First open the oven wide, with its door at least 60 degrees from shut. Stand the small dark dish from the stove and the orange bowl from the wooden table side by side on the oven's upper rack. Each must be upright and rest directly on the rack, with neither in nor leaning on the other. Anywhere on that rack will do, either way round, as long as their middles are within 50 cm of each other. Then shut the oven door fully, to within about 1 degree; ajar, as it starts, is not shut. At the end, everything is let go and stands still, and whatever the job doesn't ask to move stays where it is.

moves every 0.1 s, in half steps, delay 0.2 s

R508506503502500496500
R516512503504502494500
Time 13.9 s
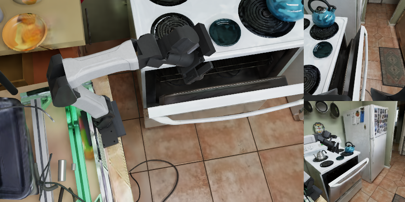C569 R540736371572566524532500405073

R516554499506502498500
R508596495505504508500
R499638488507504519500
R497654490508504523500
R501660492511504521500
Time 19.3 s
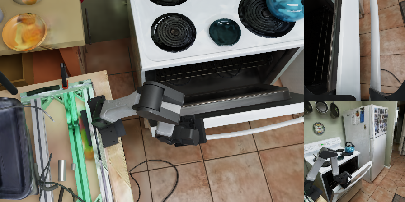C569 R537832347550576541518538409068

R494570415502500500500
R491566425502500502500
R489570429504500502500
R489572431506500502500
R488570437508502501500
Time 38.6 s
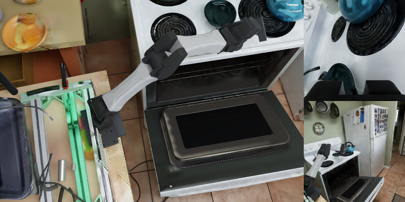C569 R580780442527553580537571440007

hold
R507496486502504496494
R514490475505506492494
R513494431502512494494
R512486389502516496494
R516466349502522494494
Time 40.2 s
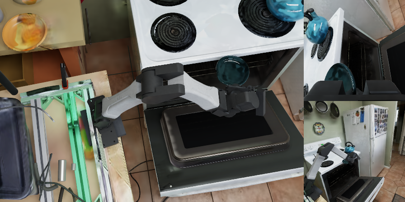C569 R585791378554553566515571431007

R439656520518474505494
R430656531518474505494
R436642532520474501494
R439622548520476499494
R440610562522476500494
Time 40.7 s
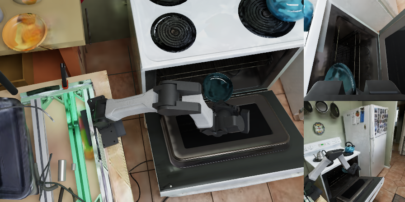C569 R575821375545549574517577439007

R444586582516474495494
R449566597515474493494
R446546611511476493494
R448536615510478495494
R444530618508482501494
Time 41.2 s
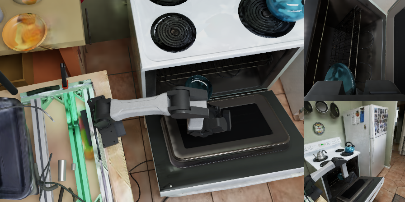C569 R561847387532545583523582447007

R442532618506484504494
R440534616503488508494
R442538614501490508494
R447538607499494508494
R451536601497496508494
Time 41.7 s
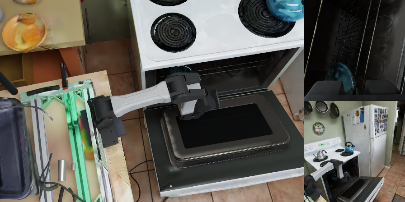C569 R547855412518542589532583455007

R466528590497500508494
R478522581497502508494
R491518572498506506494
R496516564498510506494
R499520548498510506494
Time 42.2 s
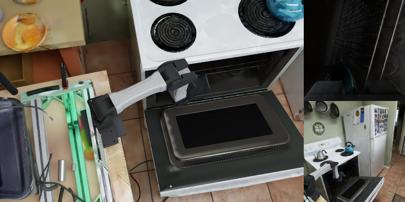C569 R537862432509542590534584458007

R498524534498510506494
R501526516498508506494
R504524504498508506494
R504514500498508506494
R504506500498506504494
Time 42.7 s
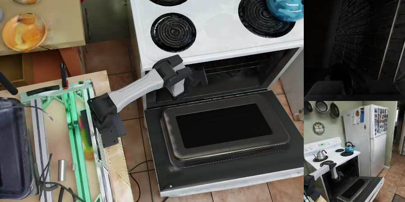C569 R536866440510542590533584457007

R504502502498506504494
R504502502498504504494
R504502502498504504494
R504502502498504504494
R502504500498504504494
R498504500
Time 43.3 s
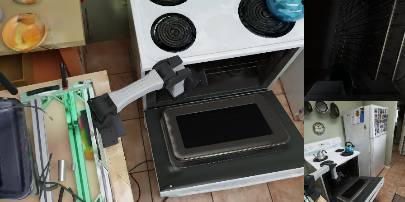C569 R536867440511542590532584457007

R498504500
R496504500
R496502500
R496502500
R496502500
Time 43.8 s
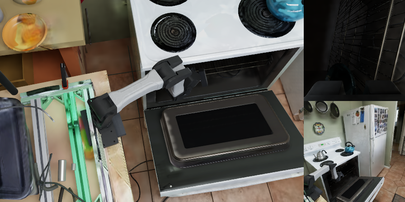C569 R537867440512543590530584456007

R496502500498500500514
hold
R496498502498500500508
R496504500494500500494
R496500498494502500506
R498494498496500500512
R501496492496502500510
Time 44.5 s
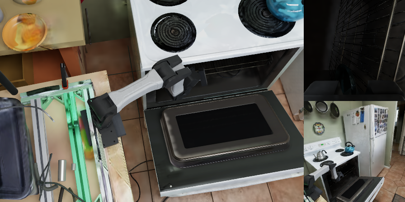C569 R536867441511542590529585457015

R503502486494502502500
R510498473492502503508
R517498457492502503506
R513500463492502503500
R521500457494502502500
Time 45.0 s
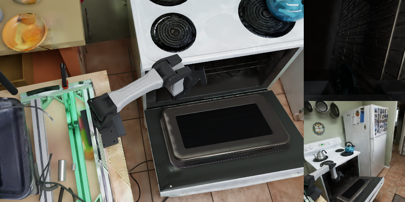C569 R535865442510542590530585457028

R523498459
R525496462
R525494464
R522492467
R520492473
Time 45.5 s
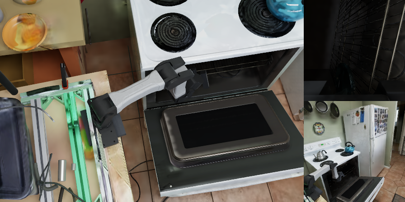C569 R537865437510542590528586457030

R520492473496500496500
R522490475498500494500
R524488476498500494500
R521488479
R519488483
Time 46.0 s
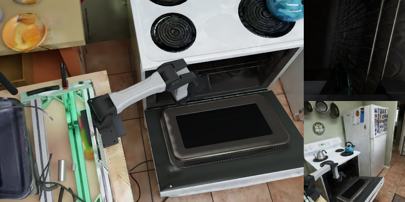C569 R539865434510543590528585456030

R517486489
R517484493
R516482495500500494500
R518482495500500494500
R518482497500500494500
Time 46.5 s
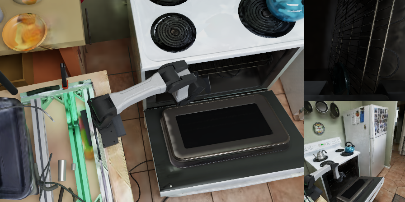C569 R539866432509544589528585455030

R518484501502500494500
R510488503
R500496502
hold
R496502500
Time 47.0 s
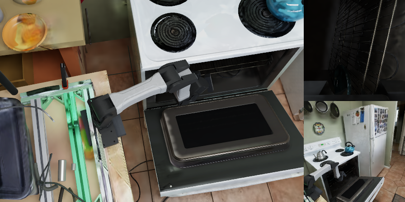C569 R542864431511544589530584455030

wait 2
R495496486500500502500
R492490471498500506500
R491470431495500510500
R495448403495500512500
R502422380497500512500
R505410372499498508500
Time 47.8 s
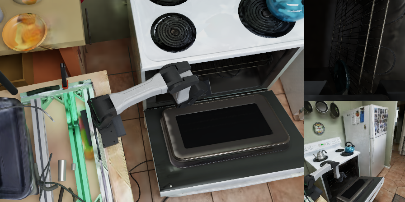C569 R539862424509546588525585453030

R492398379502494506500
R478394388504492504500
R460398417504486504500
R450406442502482504500
R438406466500480506500
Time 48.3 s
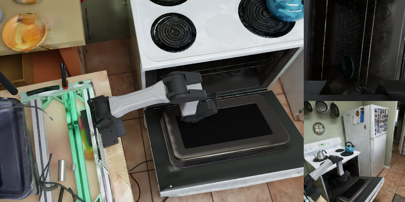C569 R542842399512546588521585452030

R427400479498478506500
R421390485497478508500
R421384489498478506500
R420384493496480506500
R418390492495482508500
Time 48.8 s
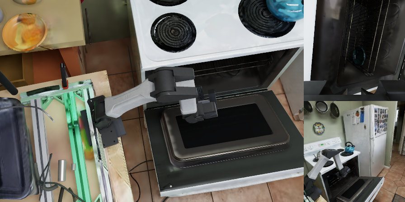C569 R534819392503547588528584454030

R420396495495482508500
R420402497495482508500
R415400510494478500500
R411398518495478492500
R399408539493476487500
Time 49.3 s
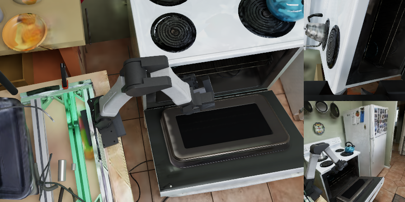C569 R523795391497548588537582457030

R394420551493478485500
R375446564490480493500
R367464571488486503500
R361478573487490507505
R365484573487494509505
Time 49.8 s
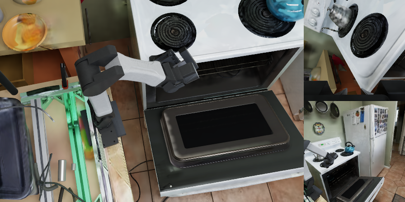C569 R502775402486548587556576467030

R367488567487498509500
R369490563487500507500
R368496557487502507500
R366502553488504505500
R365510545488506505500
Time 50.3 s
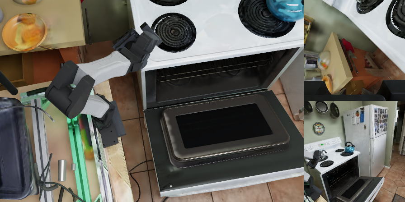C569 R467770415469551580561575475034

R365516541488508503500
R365520537486510503500
R367524535486510501500
R375530536484510501500
R381524538486510499500
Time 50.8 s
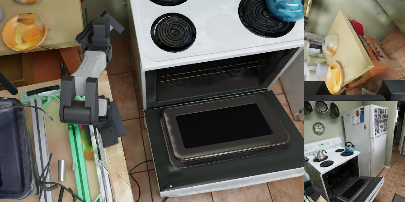C569 R433771419457556571564574479034

R397508547494512498500
R405500548498510498500
R425500543500510500500
R439504536498510500500
R460506529498510498500
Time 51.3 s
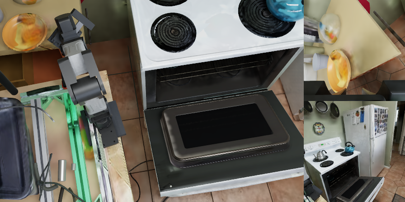C569 R407777421454563562566571477034

R470506524500508498500
R485504521500508500500
R493504518500508500500
R497504518500508500500
R497504516500508500500
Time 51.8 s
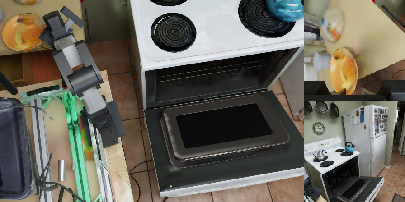C569 R400777423454564562567571476034

R495504516500506500500
R495504516
R495502512
R497500508
R498498504
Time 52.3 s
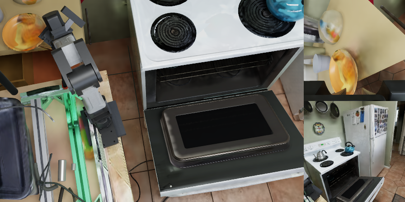C569 R400778424456564563566571474034

hold
hold
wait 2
R491498507504500502500
R483496517510500505500
R475516518508500505495
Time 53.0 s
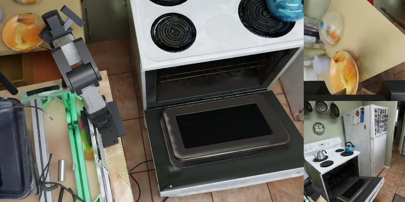C569 R399778425456564564566571474034

R473532516504500502495
R481530511
R483526511
R485516515502502500500
R485518515
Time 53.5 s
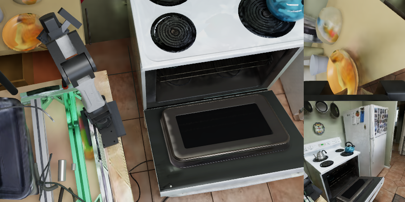C569 R395783427456563564566571475029

R489516511
R491512509500502500495
R491510509500502500495
R491510511
R491512511
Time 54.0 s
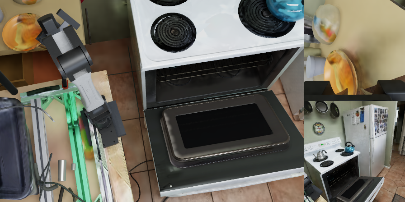C569 R393787428456564564566571474024

R495510508
R496508506498500500500
R496506506
R496506504
R500506500
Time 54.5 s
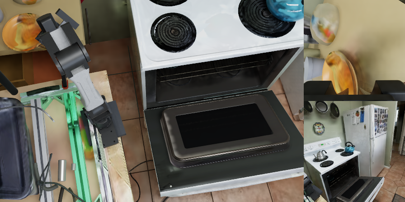C569 R391789430457564564566571474023

R502506496
R500504496
R500504496
R500504496
R502504496
R502504496
R502504498
R502504498
R502504498
R502504498
R502502498
R500502502
R498502506
R496504506500500500494
R495502508502500500494
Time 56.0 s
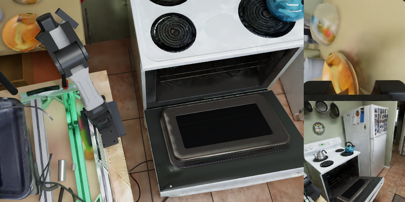C569 R391790431457564564566571474023

R495498510502500500492
R497496508
R498498506502500500492
R500500504
R502504500500500500491
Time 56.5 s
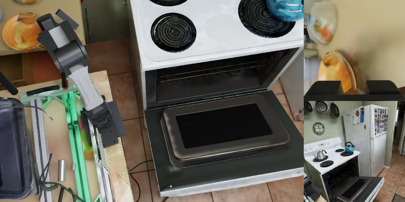C569 R391791431457564563566570473010

R504502498498500498494
R506502494496500498494
R509502491494500496494
R513492487492500493494
R517480483490500493494
R527454484492500495494
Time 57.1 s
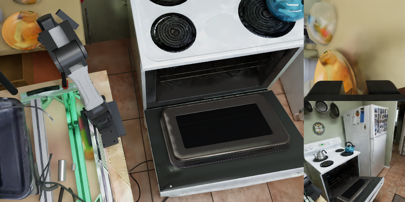C569 R391792431457565563566570473007

R533430488
R528414498504498502494
R522406507510498507494
R509420509512496507494
R502436506510494507494
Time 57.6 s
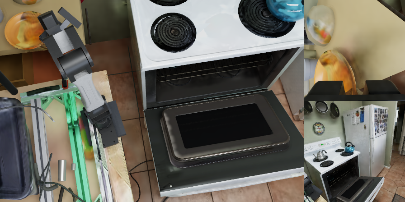C569 R396786429460568561568567469007

R498454502506494504494
R496462502506494504494
R496462504506496504494
R493460508508496505494
R493458508508496507494
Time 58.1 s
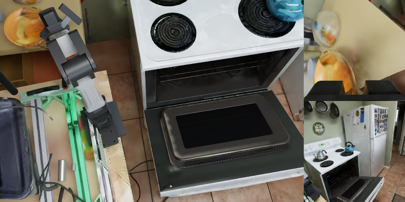C569 R397781429460567562567568470007

R493458508510496507494
R493460510510496507494
R495472508506498504494
R498490504
hold
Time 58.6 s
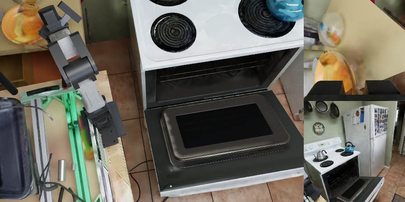C569 R396777429457565563566570473007

R502508496
R502508496
R502508496
R502508496
R502506496
R502506498
R502506498
R502506498
R502506498
R519508493498504498494
R535508488498506498494
R582510478496516498494
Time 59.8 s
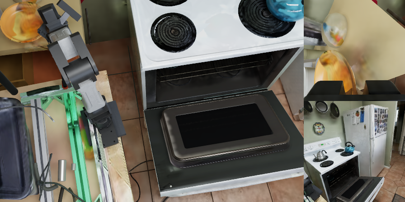C569 R396776430457564564566571474007

R616506468496524498494
R645504462498532498494
R653504456498534498494
R653506454496532500494
R651508454496530500494
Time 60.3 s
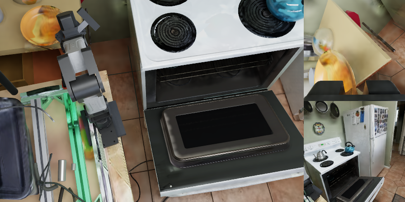C569 R417777425469566568561569462007

R647508454496528500494
R643508454498526500494
R640508451498524502494
R638508451498522502494
R634510447498520502494
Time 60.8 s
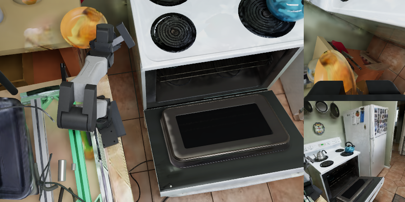C569 R453777418491565576547570446007

R628512443498518502494
R623512436500518502494
R621510432500518502494
R619504428502516500494
R619498424504514498494
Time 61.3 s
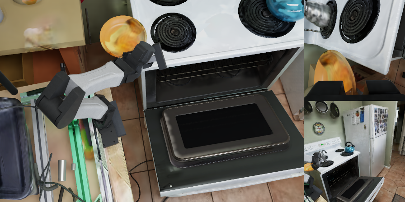C569 R486779406512567574528569433007

R614500416506514496494
R608504409506514496494
R611506401505512492494
R617506398505512488494
R627510394503514480494
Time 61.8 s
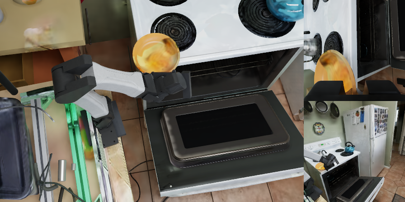C569 R513782386528567569511569429007

R634518393502518476494
R626546410503514480494
R623568426505512482494
R611600457511500485494
R602618479515492485494
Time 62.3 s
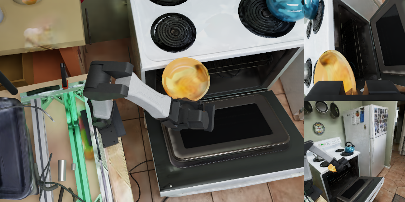C569 R538789363544565562502569427007

R586632504519488487494
R573638519521486489494
R568636529521486487494
R570636531521488485494
R575630547521488483494
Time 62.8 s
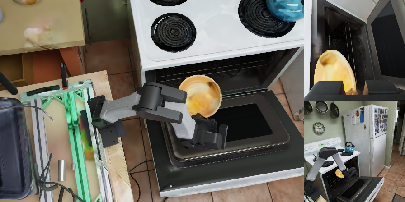C569 R553818359542560568501575434007

R576624561523486482494
R564606589523488486494
R551588608521490489494
R531562630518494497494
R522548642516496501494
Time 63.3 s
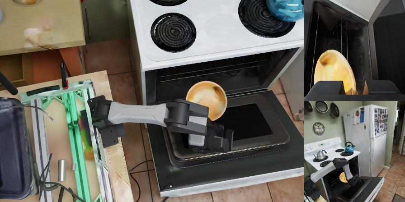C569 R566847367541550576510580441007

R514532645512500507494
R512528641507506509494
R511526637503508510494
R511530635501510512494
R509534633499512512494
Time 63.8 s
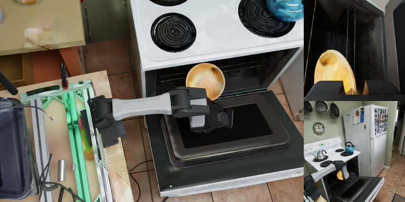C569 R568855396535545582512585448007

R507536633497512514494
R507536627497512510494
R510534623497512508494
R505536605497514510494
R498540588497512512494
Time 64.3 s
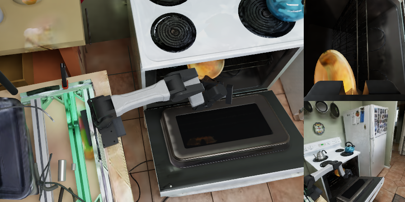C569 R570858425534545583511585449007

R489546571495512512494
R484548561495510512494
R481552543495510512494
R482552531495508510494
R487550513497508508494
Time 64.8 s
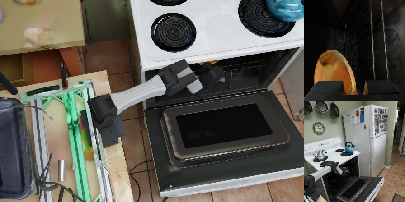C569 R571860444536544582511585449007

R492548503498508506494
R492540497498506506494
R490532497498504506494
R490524499498504506494
R492520501498504504494
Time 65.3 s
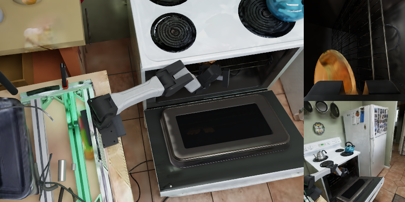C569 R570864447537545581509585449007

R492520501
R492520499
R490518501
R490516501
R492510501
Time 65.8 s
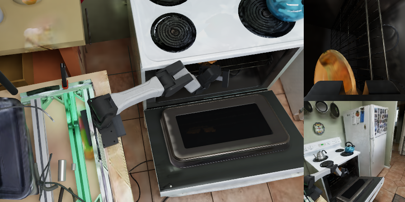C569 R571866446537546581508585448007

hold
hold
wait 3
R502498500500500500514
R502498502
R502496502500500500508
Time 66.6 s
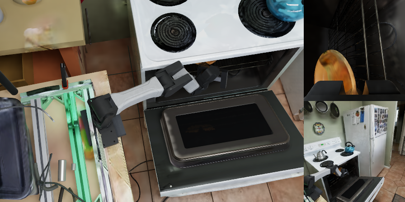C569 R569868446537547580506585447007

R498504500498500500493
R496500500498500500507
R496496500498500500511
R498488500498500500518
R500480498498500498514
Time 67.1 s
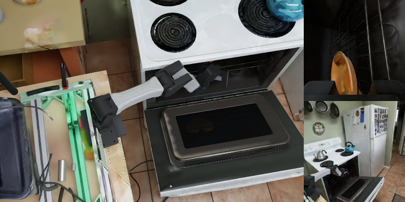C569 R570866447537545581507586449021

R501480482498500500513
R505486462
R506486466
R508488464
R511488463
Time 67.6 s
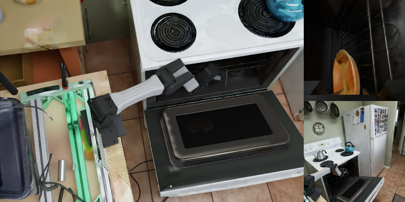C569 R568864447537545581507586449040

R511486463498498500500
R510486465
R510486467
R510486473
R508486474
